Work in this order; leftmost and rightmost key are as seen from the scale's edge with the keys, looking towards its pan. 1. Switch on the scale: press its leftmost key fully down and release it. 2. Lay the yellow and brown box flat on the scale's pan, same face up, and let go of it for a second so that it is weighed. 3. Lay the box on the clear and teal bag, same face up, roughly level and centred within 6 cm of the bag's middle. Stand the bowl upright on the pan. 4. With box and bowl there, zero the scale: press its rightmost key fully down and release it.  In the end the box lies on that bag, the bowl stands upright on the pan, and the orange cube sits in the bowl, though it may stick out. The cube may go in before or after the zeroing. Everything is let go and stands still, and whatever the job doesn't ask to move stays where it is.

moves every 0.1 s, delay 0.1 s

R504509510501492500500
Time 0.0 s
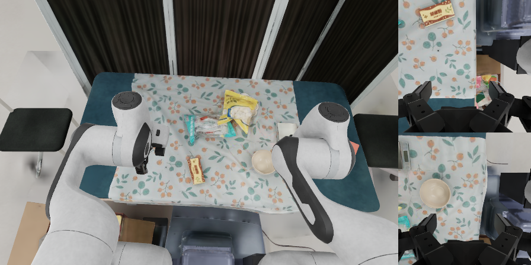C561 R581708332500600500497500400085e577622215 L459709337499600497492496400085e451622222

R507519519502484500500
R511528528503477500460
R513536532502474499460
R514540534501473499460
R513541535501472498460
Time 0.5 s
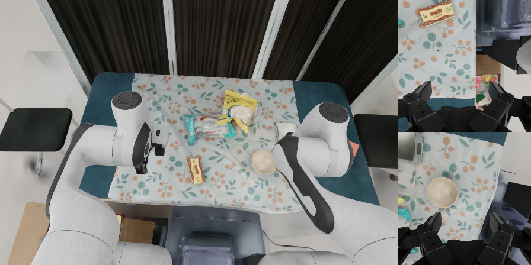C561 R584714339499600504522504402063e579620221 L459709337499600497492496400085e451622222

R513540536501472498460
R513539536502472498460
R513537537502472497460
R514536539502472497465
R514536539502472497475
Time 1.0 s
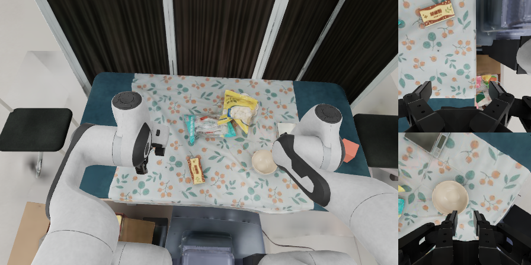C561 R589727350499600508553507416016e582616238 L459709337499600497492496400085e451622222

R515537540502472496484
R515538540502472496493
R515538540502472496500
R515538541501472496500
R514538541502472496500
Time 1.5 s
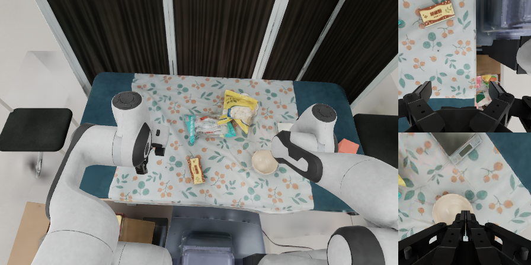C561 R594738362500599511579507439001e583615256 L459709337499600497492496400085e451622222

R514539541502472496499
R514539541502473496499
R514540540502473495499
R514540541503473495499
R514541540503473494499
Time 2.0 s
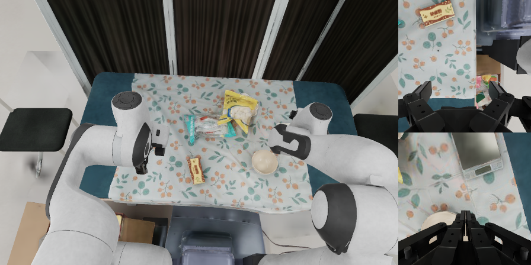C561 R599750374500599515595505470001e581618274 L459709337499600497492496400085e451622222

R514542539503473494499
R511533530502481496499
R510532527501488497499
R509529525501494499499
R508527524501497499499
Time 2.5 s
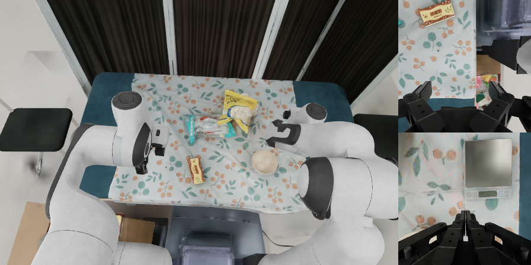C561 R603760382501599516600500492001e580624288 L459709337499600497492496400085e451622222

R506522519
R505522515
R503521512
R502521510
R502519509
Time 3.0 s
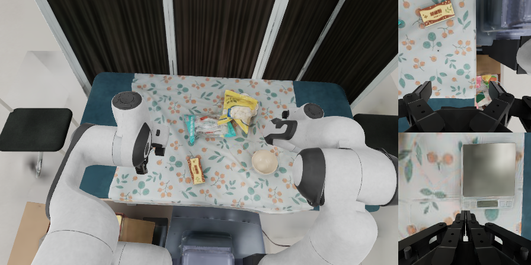C561 R604766386501599516600500493001e581628295 L459709337499600497492496400085e451622222

R502518509
R503517508
R503517508
R503516508
R502513508
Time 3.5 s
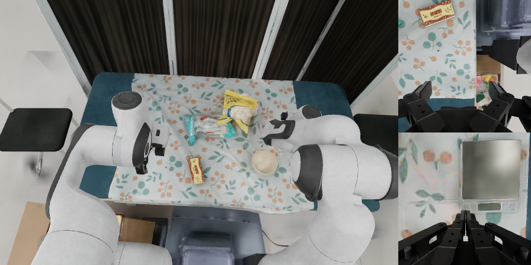C561 R604770386501599516600500493001e581630297 L459709337499600497492496400085e451622222

R502510507
R501508507
R501507506
R501507506
R502506505
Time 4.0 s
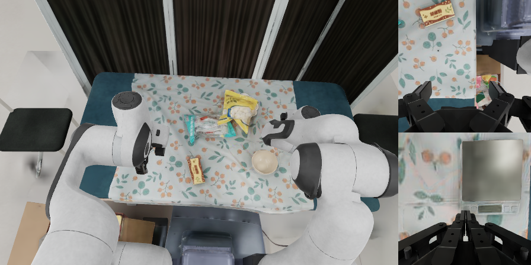C561 R604771387501599517600500493001e581631299 L459709337499600497492496400085e451622222

R502505504
R501503502
hold
hold
R499498500
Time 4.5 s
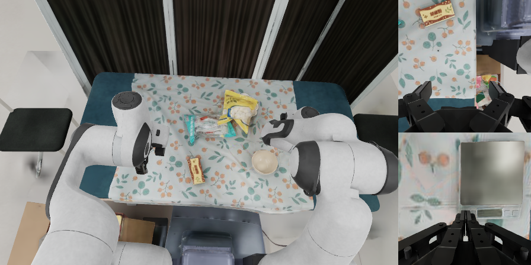C561 R605773388501598517600500494001e582632301 L459709337499600497492496400085e451622222

R499498499
R500498499
R500499499
R500499499
R500499499
R500499499
R500499499
R500499499
R500499499
R500499499
R500499499
R500499499
R500499499
R500499499
R498500498
R496501498
R496502497
R496502496
R497502496
R497502497
R497502497
R498501497
R498501498
R499501498
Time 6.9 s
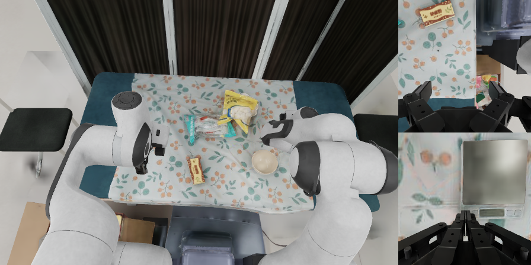C561 R604773388501599517600500494001e582632301 L459709337499600497492496400085e451622222

R499500499
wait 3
R499502501
R499505501
R500507501
R500509500
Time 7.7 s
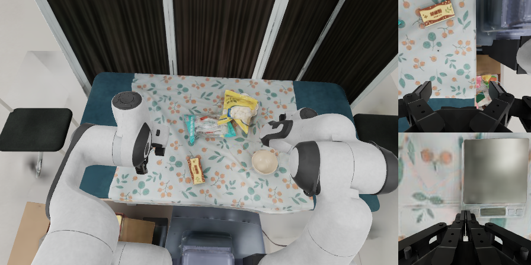C561 R603774387501598517600500494001e581632301 L459709337499600497492496400085e451622222

R501512499
R501513499
R502512500
R503510501
R504508502
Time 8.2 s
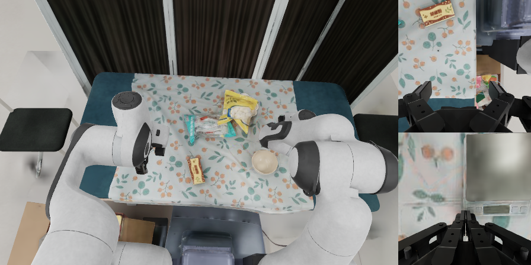C561 R603775386501598518600500494001e581632301 L459709337499600497492496400085e451622222

R504508502
R504508502
R503507502
R503507502
R503507502
R502485502498498500499
R501464501498497500499
R492449498497495499540
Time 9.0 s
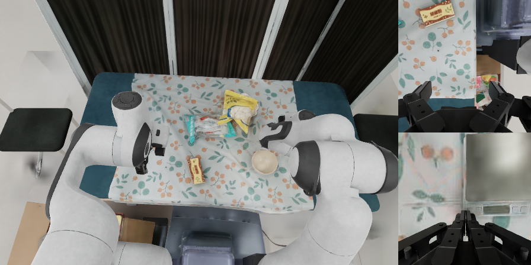C561 R603774387501598518600500494001e581631299 L459709337499600497492496400085e451622222

R483438493496495499540
R471444486495496500540
R463455480495496500540
R460471474495496499540
R460482471494496499540
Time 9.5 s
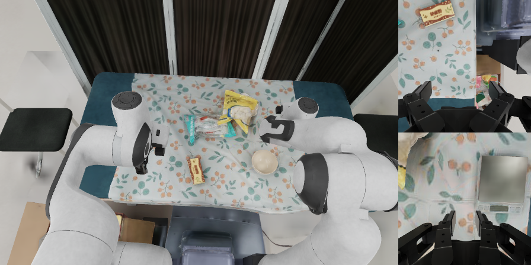C561 R593757387500599517600500501040e579624289 L459709337499600497492496400085e451622222

R460491470494496498540
R461494471494497498536
R460497473494497498528
R460498474495497499519
R460499475495496499510
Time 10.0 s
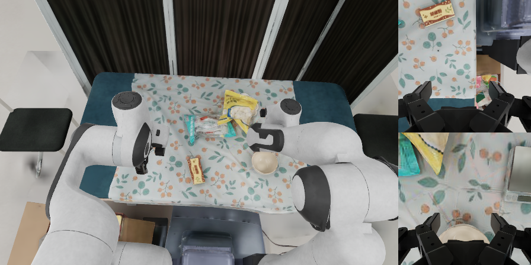C561 R576756381500599513600500506084e575622283 L459709337499600497492496400085e451622222

R460499475495496498500
R461499475495496498500
R461499475495497498500
R461499475495497498500
R462499476495497498500
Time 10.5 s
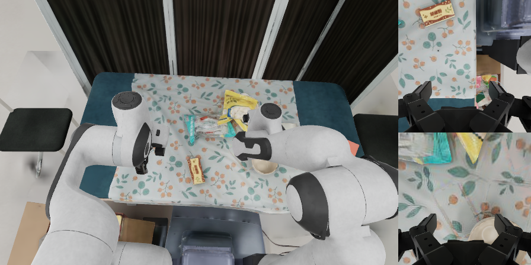C561 R559758375499599510599500511085e572621282 L459709337499600497492496400085e451622222

R462499476495496498500
R462499477495496497500
R463499477495496497500
R463500478495496497500
R463501478495497497500
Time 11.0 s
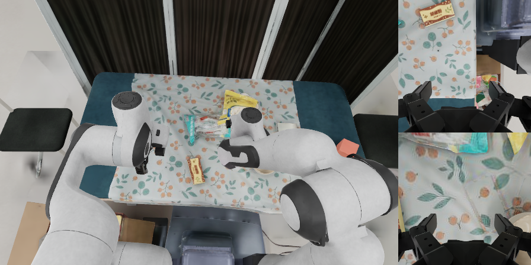C561 R542760368498600507599501517085e568621281 L459709337499600497492496400085e451622222

R463502480495497497500
R463503481496496497500
R463504483496496496500
R462505484495496496500
R462506485495497496500
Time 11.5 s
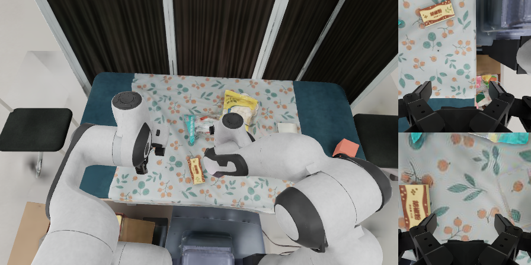C561 R526761361497600504598502522085e564621280 L459709337499600497492496400085e451622222

R461508487495497496500
R461509489496497496500
R474507493496497496500
R477508495497498496500
R480508496497500496500
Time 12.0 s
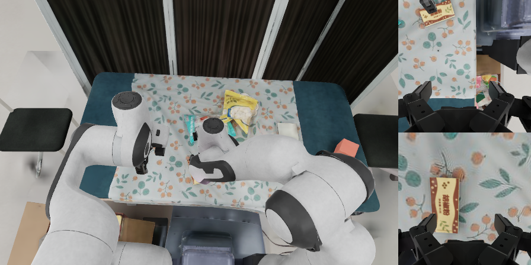C561 R512763356497600502597503526085e560623282 L459709337499600497492496400085e451622222

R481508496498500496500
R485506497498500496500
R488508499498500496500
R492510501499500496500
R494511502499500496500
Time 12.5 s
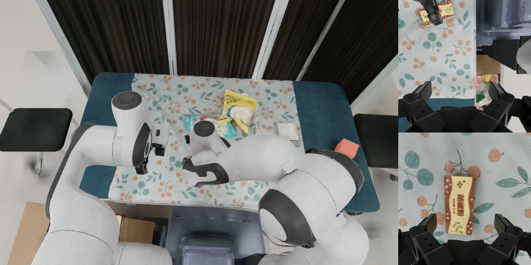C561 R505765354497600501597502526085e557625284 L459709337499600497492496400085e451622222

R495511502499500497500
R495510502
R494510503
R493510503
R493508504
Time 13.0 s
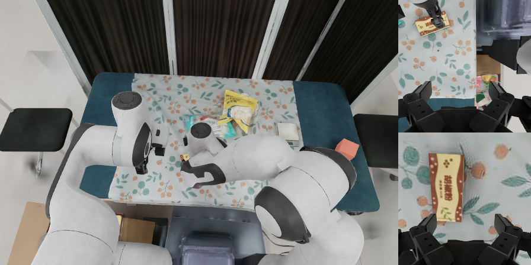C561 R504769353498600499597502526085e556626286 L459709337499600497492496400085e451622222

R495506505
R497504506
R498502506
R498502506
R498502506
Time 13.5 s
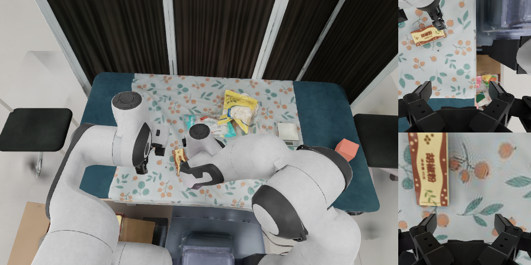C561 R503770353498600499597502526085e555627287 L459709337499600497492496400085e451622222

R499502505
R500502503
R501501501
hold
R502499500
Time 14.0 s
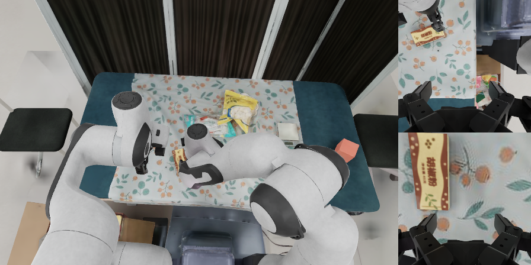C561 R502771354499600500597501526085e554628288 L459709337499600497492496400085e451622222

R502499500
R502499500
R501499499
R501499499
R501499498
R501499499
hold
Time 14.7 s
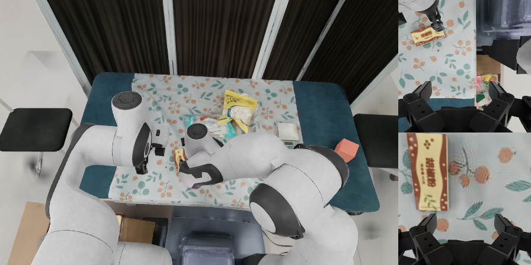C561 R503771354500600500597500526085e554628288 L459709337499600497492496400085e451622222

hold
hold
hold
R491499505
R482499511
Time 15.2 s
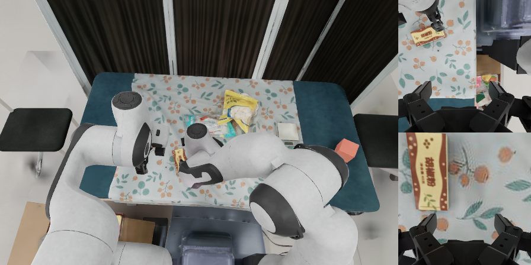C561 R503770354500600500597500526085e553628288 L459709337499600497492496400085e451622222

R473500516
R468502520
R468505520
R471507519
R475508516
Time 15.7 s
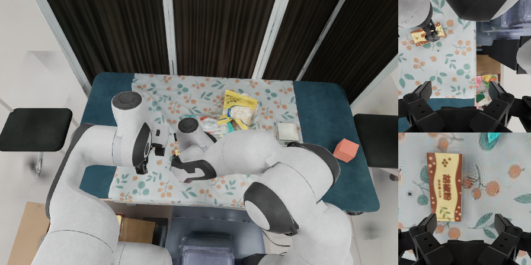C561 R494768360500600500596500526085e551631290 L459709337499600497492496400085e451622222

R482508512
R485507510
R487506508
R487504507
R487504507
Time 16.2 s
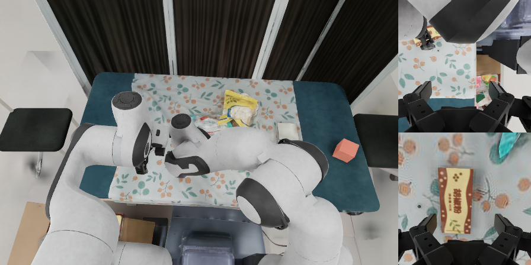C561 R489769363500600500596500526085e548634293 L459709337499600497492496400085e451622222

R487504507
R487504507
R488504506
R490504504
R493504503
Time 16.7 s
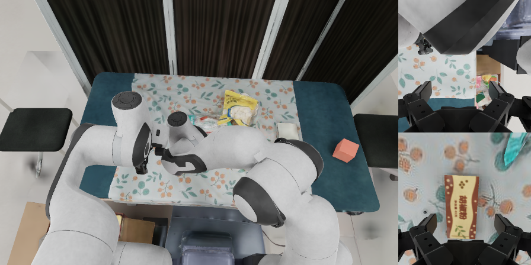C561 R486769365500600500596500526085e547635295 L459709337499600497492496400085e451622222

R495504502
R496504501
R496503501
R496503501
R496503501
R497502500
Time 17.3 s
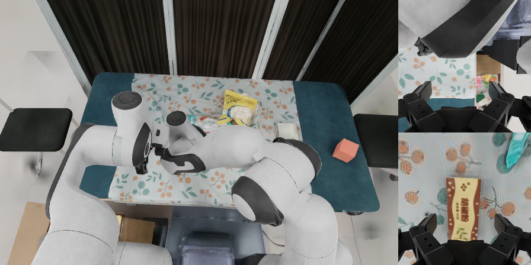C561 R485770366500600500597500526085e546636295 L459709337499600497492496400085e451622222

R498501499
hold
hold
hold
hold
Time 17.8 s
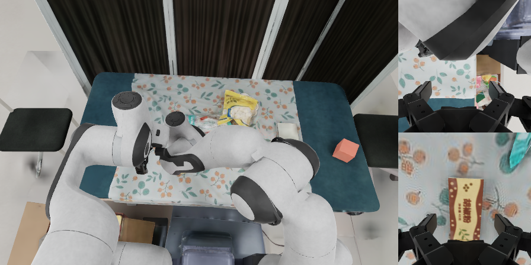C561 R484771366500600500597500526085e545637296 L459709337499600497492496400085e451622222

hold
R500507501500502500500
R498513501
R497514500
R497516501
R496516503
R495515504
